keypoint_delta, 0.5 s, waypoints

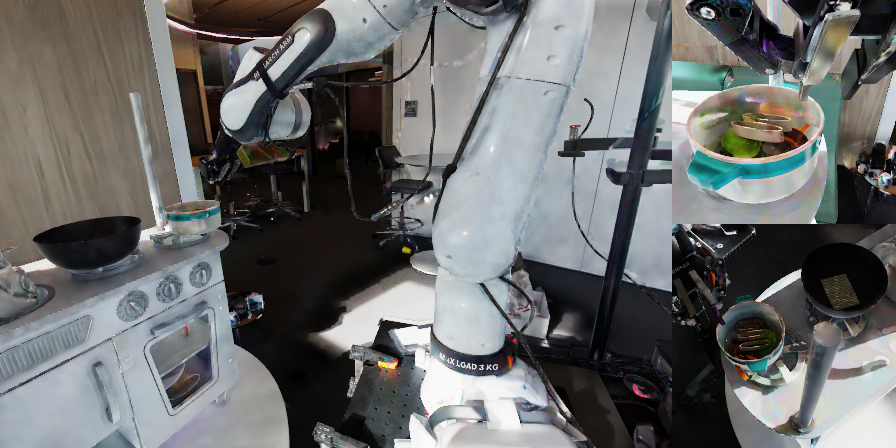R -304 143 812, -53 78 32, 51 0 86, 29. Camera 274, -1 30 95, 100 4 0

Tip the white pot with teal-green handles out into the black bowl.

R491501507493495497496496505
